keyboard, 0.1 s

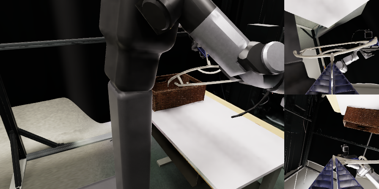R 516 281 775, -8 24 97, -95 28 -15, 9. L 323 237 947, -1 54 -84, 95 -26 -18, 6. Camera 594, 0 43 90, 100 0 0

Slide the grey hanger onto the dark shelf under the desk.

R> x9 L> d1 r1 s1 e2 l3 x6
